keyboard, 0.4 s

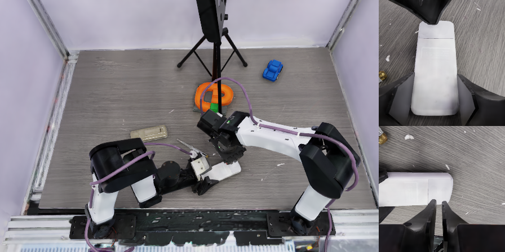R 113 901 381, 4 97 24, 87 -15 46, 9. L 51 934 343, 90 25 37, 38 -1 -93, 54. Camera 958, -2 87 49, 100 3 0

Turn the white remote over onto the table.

R> d2 f21 s6 x1 L> x19
